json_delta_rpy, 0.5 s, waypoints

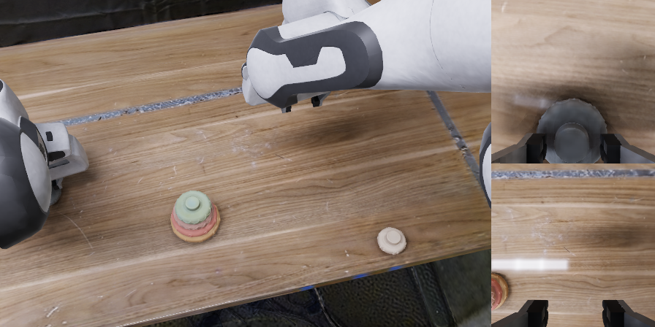R 542 -167 209, 0 0 -100, 0 -100 0, 41. L 594 323 30, -1 0 -100, 12 -99 0, 41. Camera 18 57 888, 53 -13 -84, -24 -97 0

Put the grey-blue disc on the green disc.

{"right": {"position": {"x": 0.4, "y": 0.1, "z": 0.4}, "rotation": {"roll": 0.0, "pitch": -0.2, "yaw": 0.0}, "grip": 0.54}, "left": {"position": {"x": 3.8, "y": 1.5, "z": -3.9}, "rotation": {"roll": -0.1, "pitch": -0.3, "yaw": -0.1}}}
